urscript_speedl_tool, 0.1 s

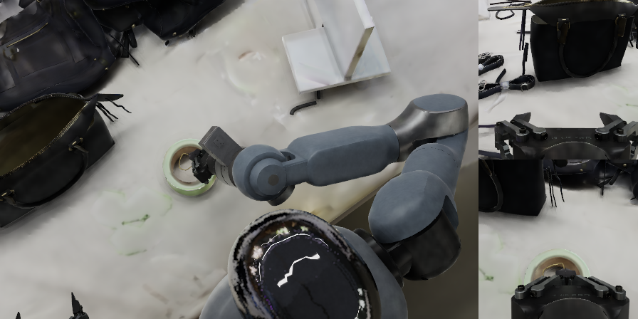R -98 1375 400, -46 82 34, 60 1 80, 1. L -366 1343 103, -28 57 77, 94 -1 35, 103. Camera 1455, 0 96 27, 100 0 0

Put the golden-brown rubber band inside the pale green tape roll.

speedl(in_tool([0.003, -0.021, 0.008, 0.05, -0.04, -0.03]), a=5) # right
rq_move(255) # right
speedl(in_tool([0.000, 0.000, 0.000, 0.00, 0.00, 0.00]), a=5) # left
rq_move(0) # left
